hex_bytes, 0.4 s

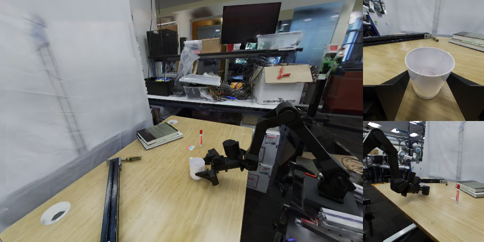R 62 501 552, -94 30 13, 13 -1 99, 70. Camera 545, -1 40 91, 100 4 0

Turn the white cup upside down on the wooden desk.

7F78018077F48027FE418
